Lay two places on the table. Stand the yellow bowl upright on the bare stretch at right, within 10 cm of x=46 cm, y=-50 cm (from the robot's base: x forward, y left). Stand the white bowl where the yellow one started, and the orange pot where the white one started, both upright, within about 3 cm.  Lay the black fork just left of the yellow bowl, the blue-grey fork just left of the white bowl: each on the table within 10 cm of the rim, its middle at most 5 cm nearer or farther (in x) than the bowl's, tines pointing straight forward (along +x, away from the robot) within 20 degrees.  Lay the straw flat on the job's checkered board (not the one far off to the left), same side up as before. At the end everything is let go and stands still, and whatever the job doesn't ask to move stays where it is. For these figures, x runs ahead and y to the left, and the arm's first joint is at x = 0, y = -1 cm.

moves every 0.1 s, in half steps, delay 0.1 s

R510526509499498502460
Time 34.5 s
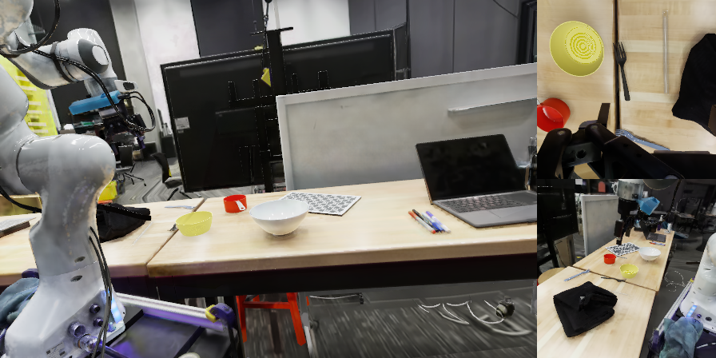C513 R390526491512599509401511509089e386439366

R520554518497496503460
R522562523497496503460
R528576531496494505460
R535580538496492505466
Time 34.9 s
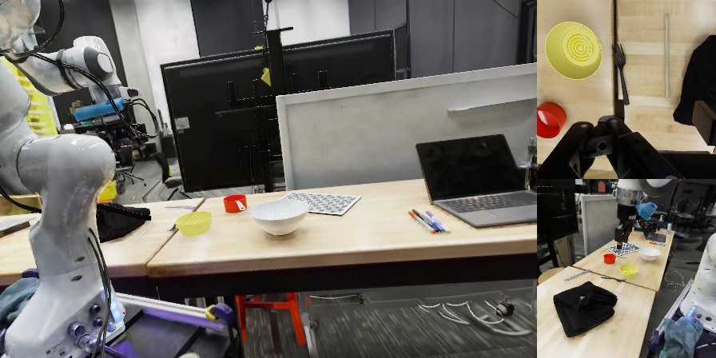C513 R391532492511599508401510508061e387438369

R538586541496490505476
R532566533497490503486
R534568533497490503495
R533570535497490503500
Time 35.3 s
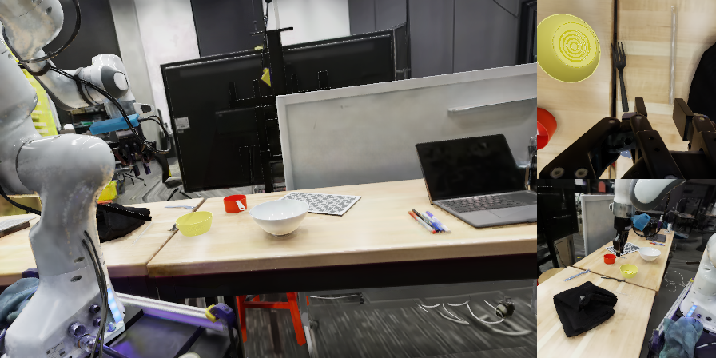C513 R394543496507600506400507505032e389435379

R539578539497488503500
R534564533497490503500
R534570533497490503500
R535572538497490503500
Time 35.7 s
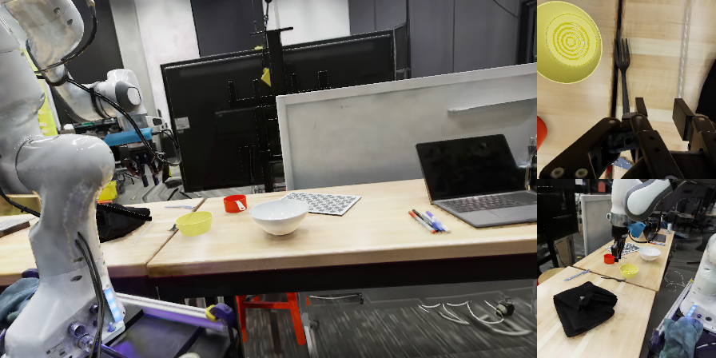C513 R398554499504600504400504501031e392434390

R537574542497490503500
R532562539497492503500
R532556539497492503500
R528548538498492501500
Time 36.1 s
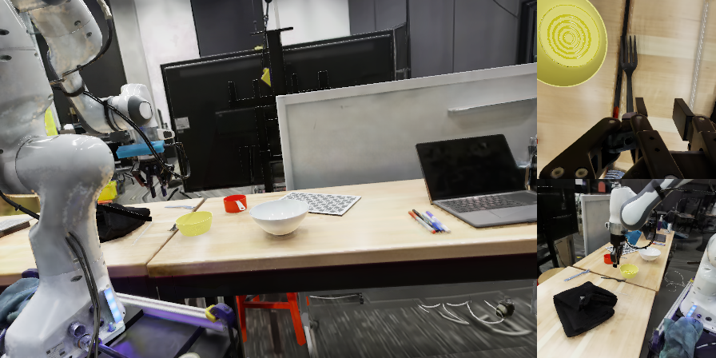C513 R401564502502600501400502497031e395435400

R527542535499492502500
R524536532500494500500
R522530530
R521524527
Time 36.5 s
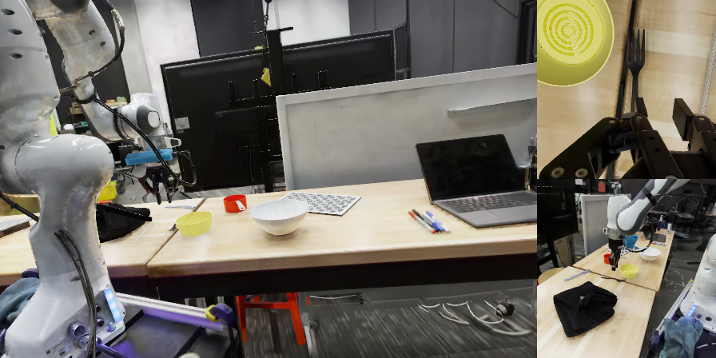C513 R404571504500600500400500495031e397436408

R520518525500494500500
R520516523
R520516523
R518516522
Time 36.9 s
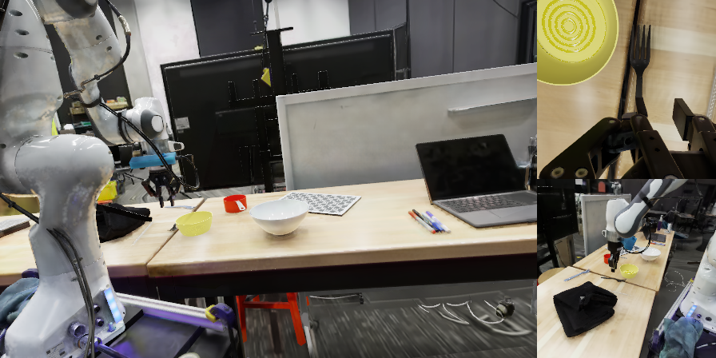C513 R405574506500600499400500494031e398437412

R516512522
R515508519
R516504517
R514500515
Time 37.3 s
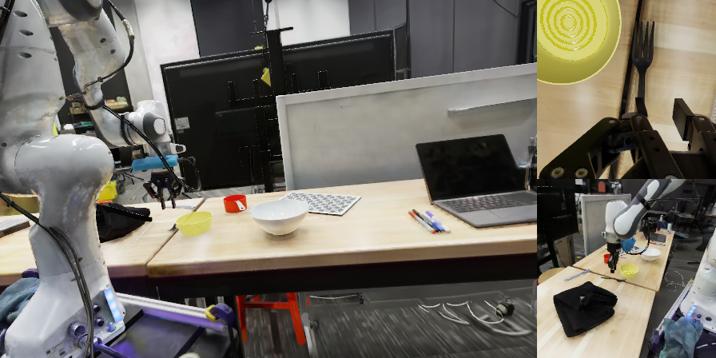C513 R405576507499600499400499494031e399437415

R514498515
R514498515
R513498512
R508500507
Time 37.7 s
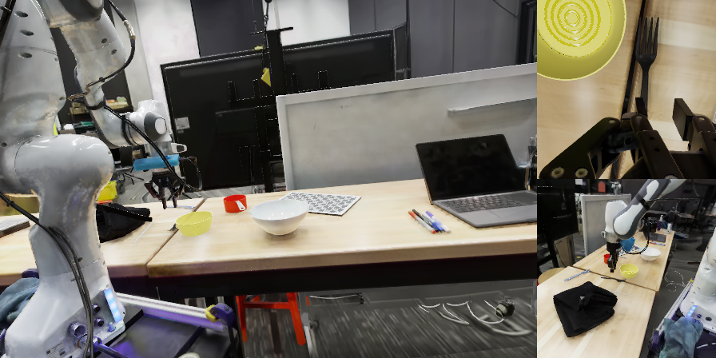C513 R406576508500600499400500493031e399437415

R503502503
hold
hold
hold
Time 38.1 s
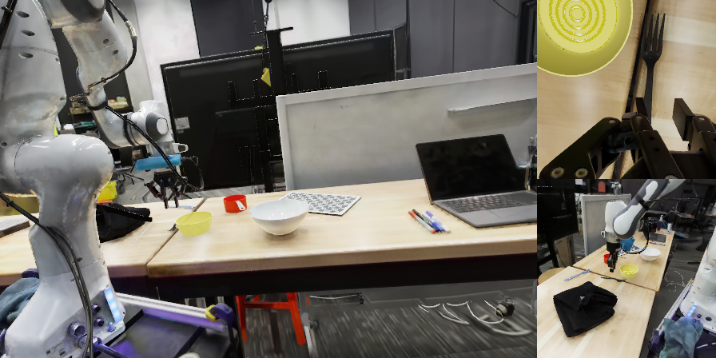C513 R407576509500600500400500493031e400438416

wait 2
R500524500
R500542500
R501554498
R501558496
R502552494
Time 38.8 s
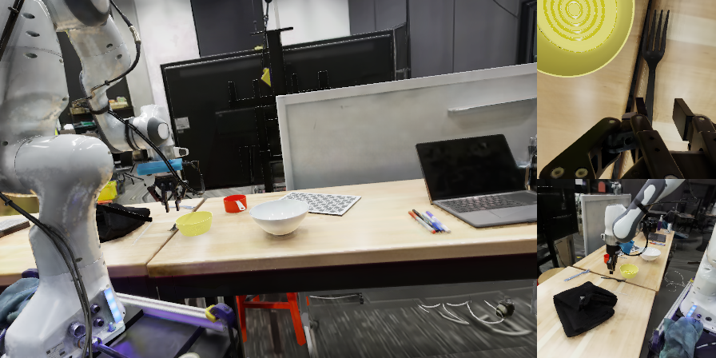C513 R407581509500600500400500492031e401439419

R502542494
R501534496
R501526496
R501522496
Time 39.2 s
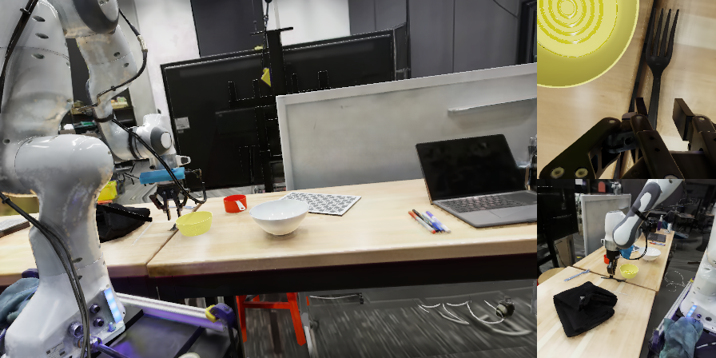C513 R407587509500600500400500491031e402441424

R501520496
R501520496
R501520496
R501514496
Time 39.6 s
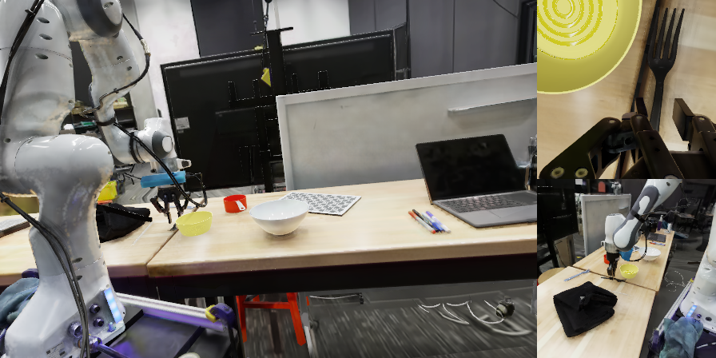C513 R407590509500600500400500491031e403442427

R501508496
R501504498
hold
hold
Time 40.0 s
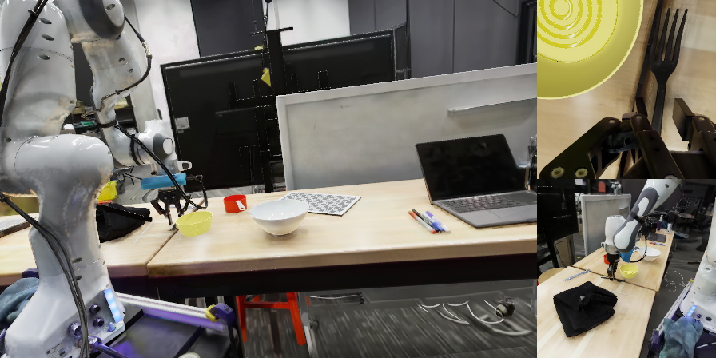C513 R408592509500600500400500491031e403443428

hold
hold
hold
R499500498500500500469
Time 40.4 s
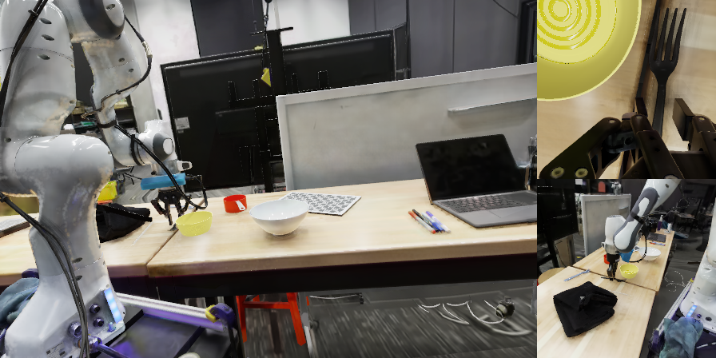C513 R408592509500600500400500493031e403443428

R499500498500500500469
R499500498500500500472
R499500498500500500482
R499500498500500500492
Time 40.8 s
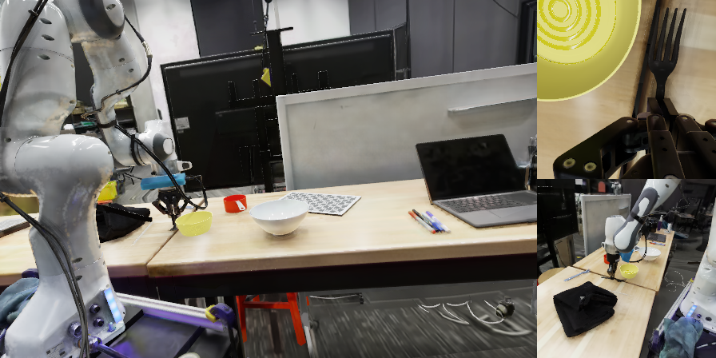C513 R408592509500600500400500493008e403443428

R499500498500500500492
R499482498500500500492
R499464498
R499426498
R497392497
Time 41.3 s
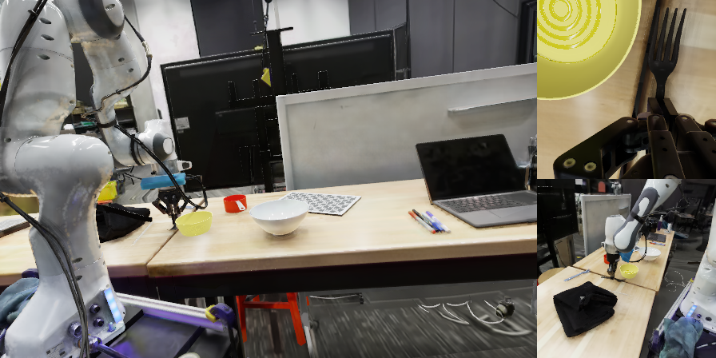C513 R408591509500600500400500493008e403442427

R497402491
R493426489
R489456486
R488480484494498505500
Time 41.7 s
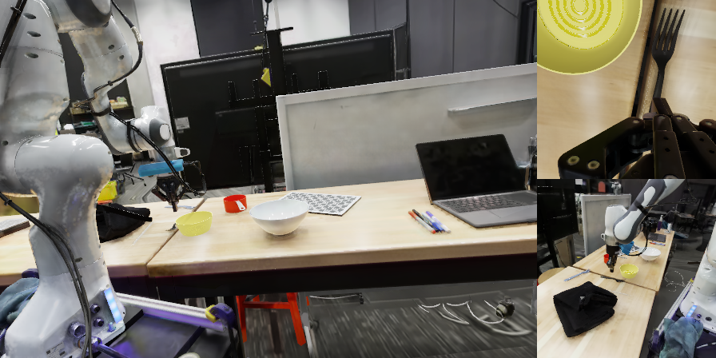C513 R409580511502600502400502494000e401439419

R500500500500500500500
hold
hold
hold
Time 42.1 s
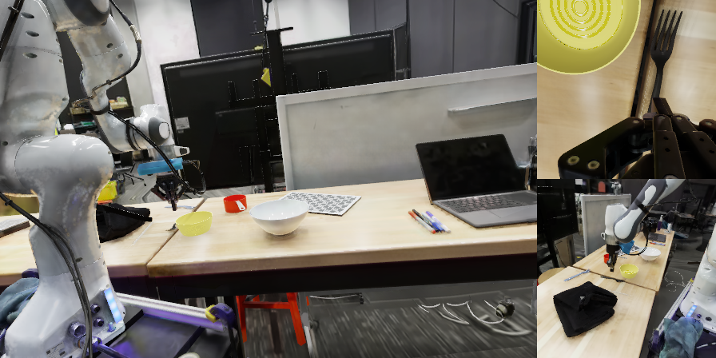C513 R409579510502600502400502494000e401439418

R501498502500500500532
R501498502500500500532
R501498502500500500528
R501498502500500500519
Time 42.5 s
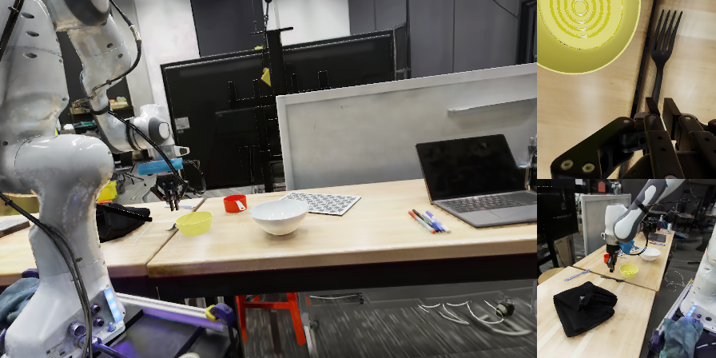C513 R409579510502600502400502494017e401439418

R501498502500500500510
hold
hold
hold
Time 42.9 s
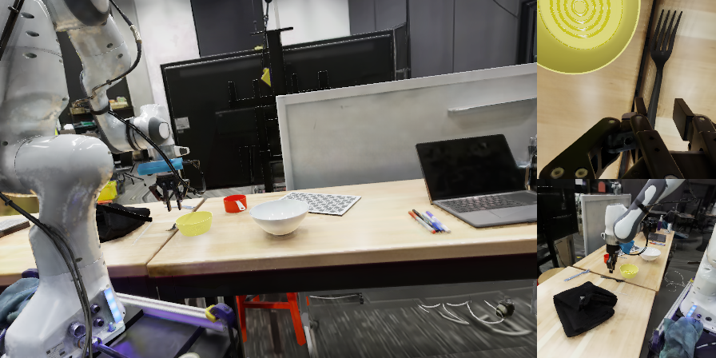C513 R409579510502600502400502494032e401439419

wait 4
R496520499498504501500
R493538496497508503500
R492546498497512503500
R492550500497510503500
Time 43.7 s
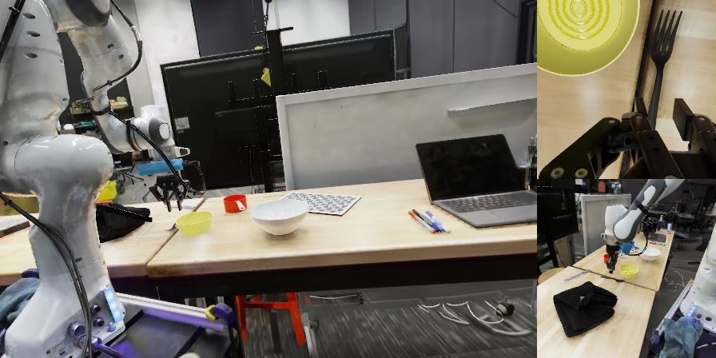C513 R409581510502600501400502496032e401439420

R494546505499508502500
R496540507
R498534508
R498532508
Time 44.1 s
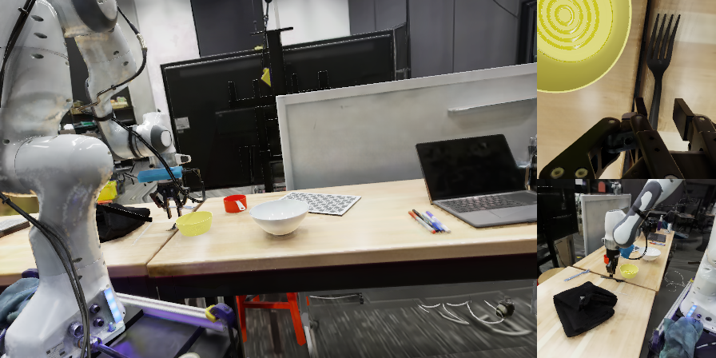C513 R408586509500600500400500499032e402441424

R500530506
R500528506
R500528506500504500500
R502522507
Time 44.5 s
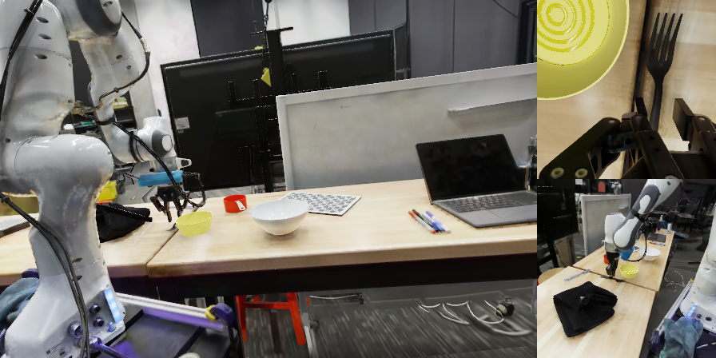C513 R407589509500600500400500499032e403442426

R502516507
R504512507
R504508507
R504508507
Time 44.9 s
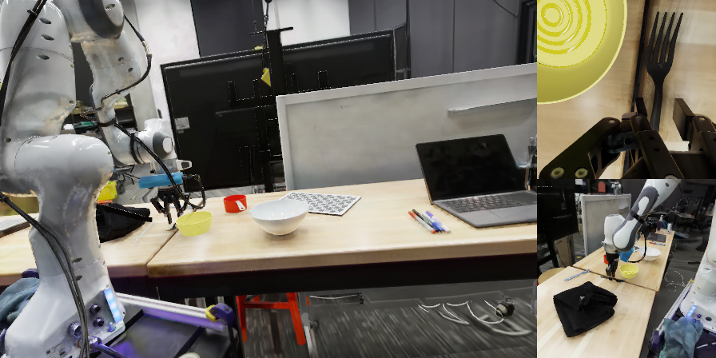C513 R407591509500600499400500500032e403442427

R503508505
R503508505
R501506502
R499504502
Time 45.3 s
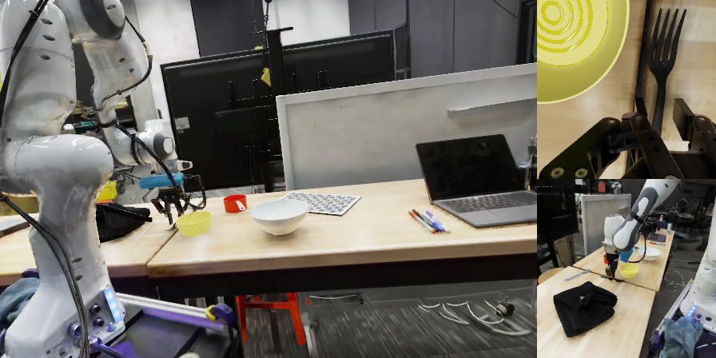C513 R408591510500600500400500501032e403443428

hold
hold
hold
hold
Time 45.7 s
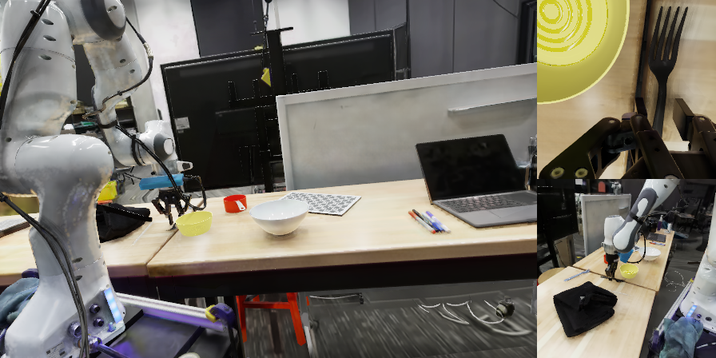C513 R408592510500600500400500501032e403443429

hold
hold
hold
R501498498500500500468
R500498500500500500468
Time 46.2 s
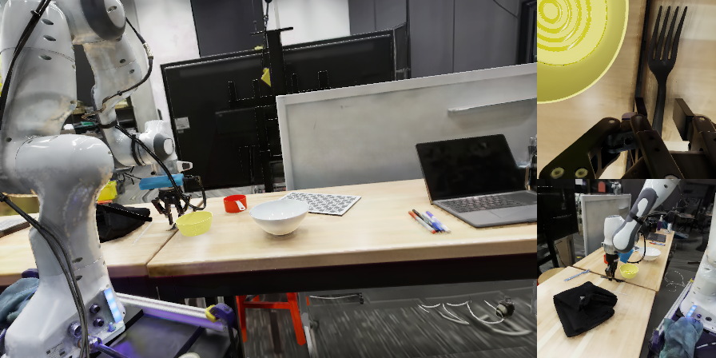C513 R408592510500600500400500501030e403443429

R500498500500500500472
R500498500500500500482
R501498498500500500491
R501498498500500500492
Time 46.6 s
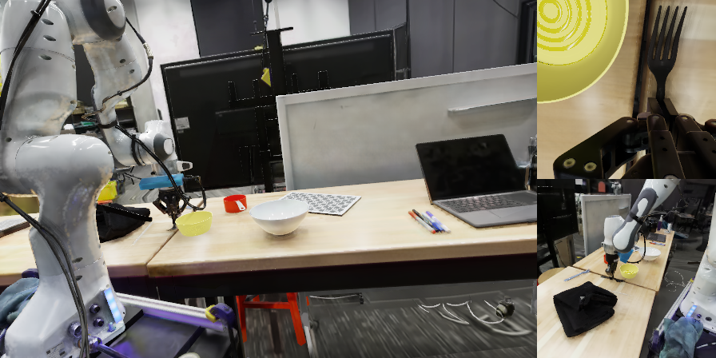C513 R408592510500600500400500501008e403443429

R501498498500500500492
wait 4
R501492498
R501486498
R501468498
R499452498
R500426494
R497406491
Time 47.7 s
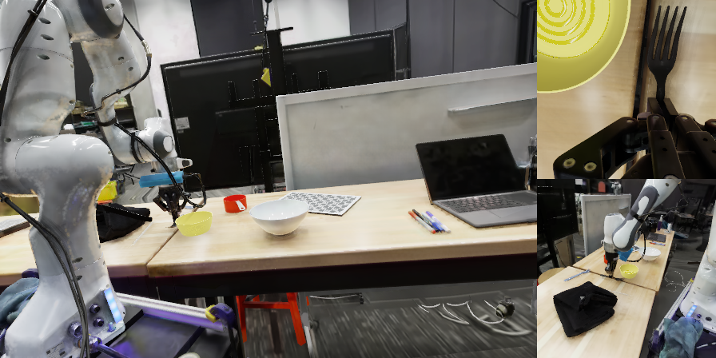C513 R408589511501600501400501501008e403442426

R493422488
R491448487
R490476484497498503492
R490494484494496505492
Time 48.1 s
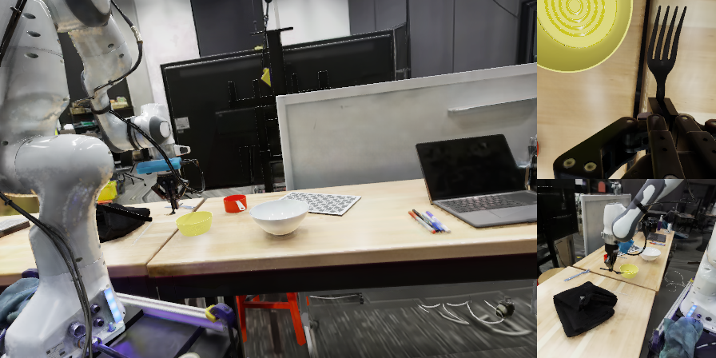C513 R409578512502600502400502502008e401439419

R489502482494496505492
R490502484494498505492
R491500487
R496498493
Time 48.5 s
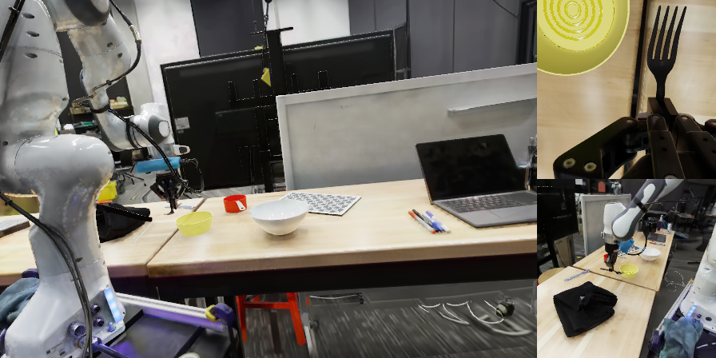C513 R408578511501600501400501501008e400439419

R499498496
R503496497
R502496499
R502496499
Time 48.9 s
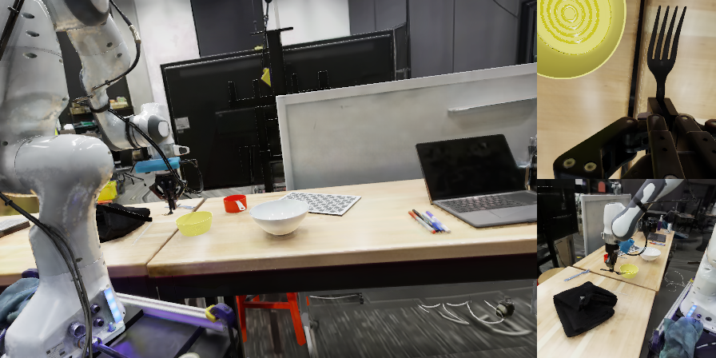C513 R407578510500600500400500501008e400439418

hold
hold
hold
hold
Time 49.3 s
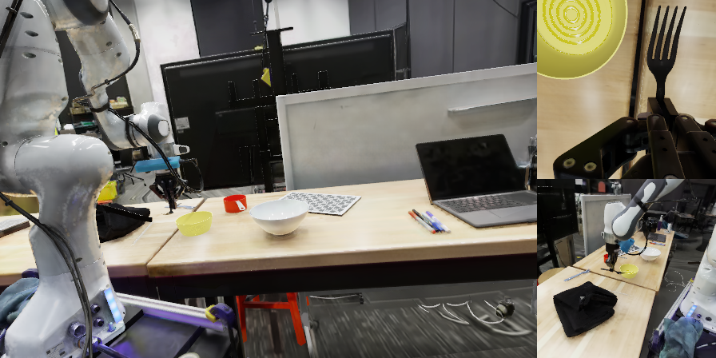C513 R408578510500600500400500501008e400438417

hold
R500482500500506500492
R500464500500514500492
R499442502500522500492
R501426504500528500492
R500440506501548498492
R500462506501566498492
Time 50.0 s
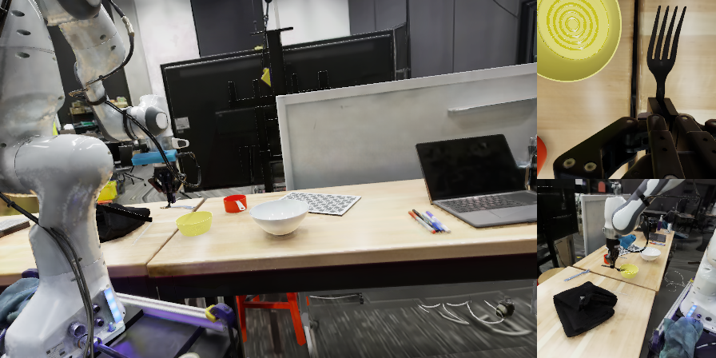C513 R408571509500600500401500511008e399437413

R498484506501592498492
R498498506500610500492
R498504506500622500492
R501504504500628500492
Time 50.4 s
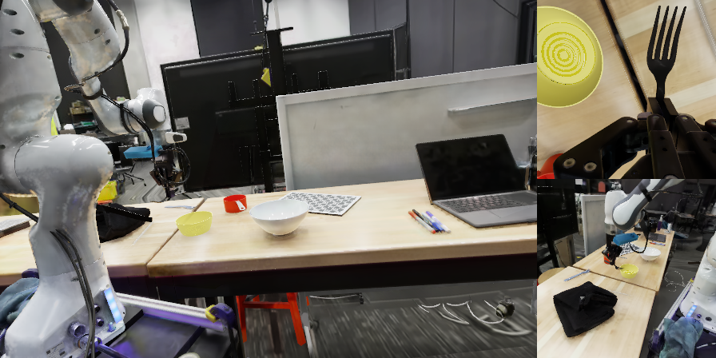C513 R408567509500600500415500553008e398436410

R501504504500630500492
R501504504500632500492
R501504504500632500492
R501504504498632499492
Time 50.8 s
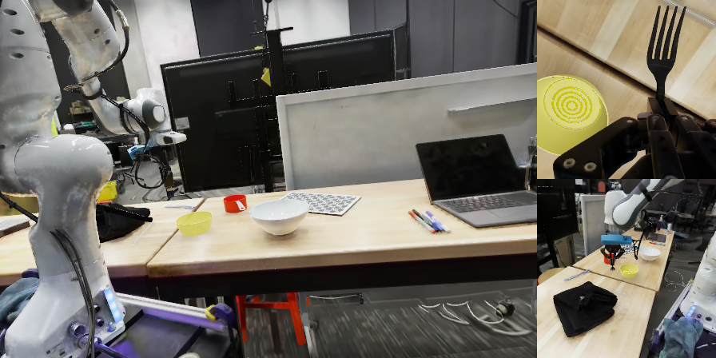C513 R408567510500600500465500594008e398436410

R501504504498620499492
R501504504498606499492
R529504494499574498492
R557504484499546498492
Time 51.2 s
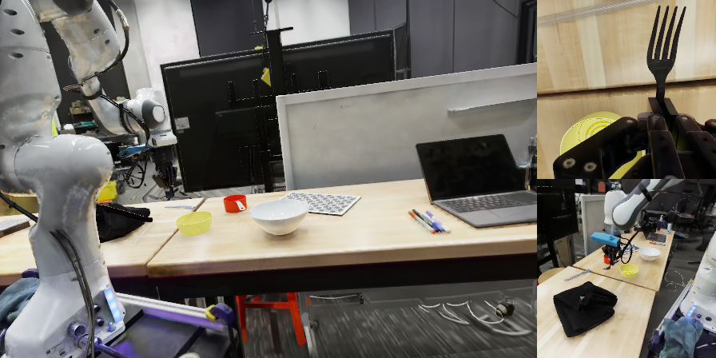C513 R408567509499600500522500598008e398436410

R561504483499526498492
R574502474499524498492
R579500472501526498492
R587500468501530498492
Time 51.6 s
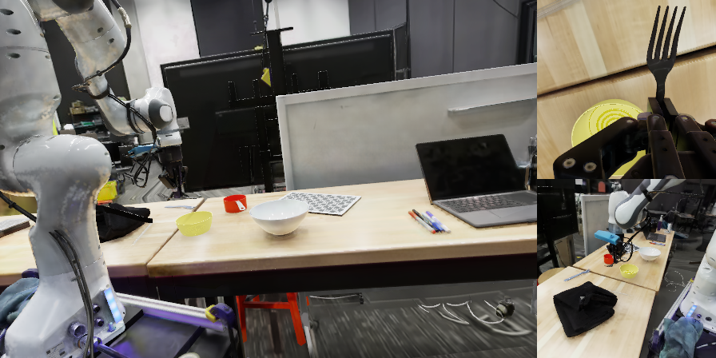C513 R417567506499600500537501593008e399436409

R566500474501524498492
R566500474501526498492
R571500473501528498492
R582502470501532498492
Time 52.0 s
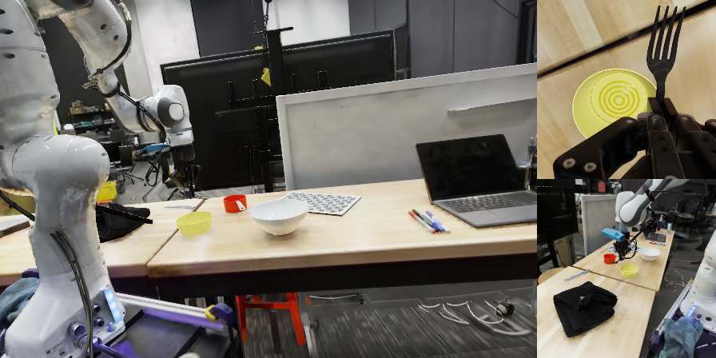C513 R428567502499600499548501588008e400436407

R566502476501526498492
R568502474501528498492
R573502474501530498492
R584500471501534498492
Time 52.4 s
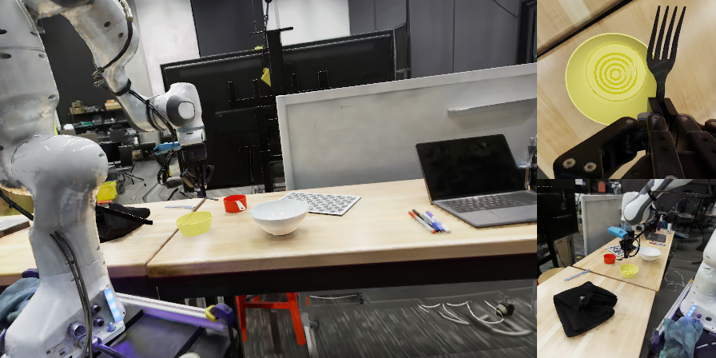C513 R439567498499600500559501581008e402435406

R568500476501526498492
R570500477501528498492
R573500478499530498492
R585500475499534498492
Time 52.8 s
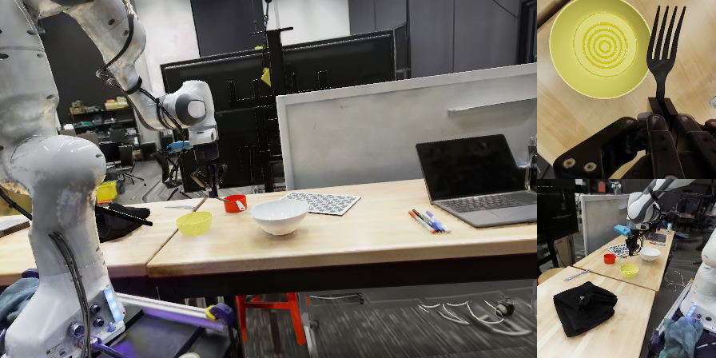C513 R449567493499600500569501572008e403435405

R572500484499526498492
R578502484499528498492
R582504483499530498492
R594506480499532498492
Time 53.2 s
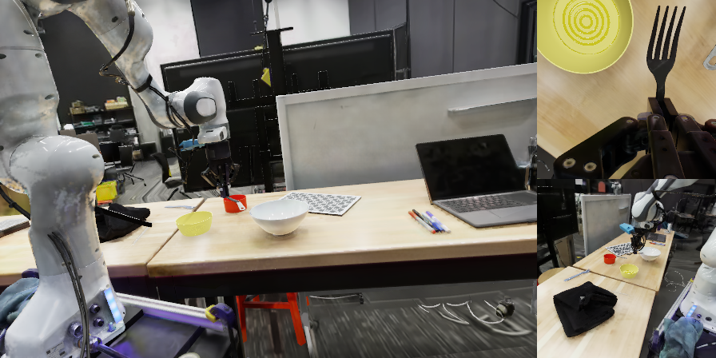C513 R459566488499600501578500563008e405436404

R577508486497526497492
R581510487496528499492
R586512486496530499492
R597512481496534499492
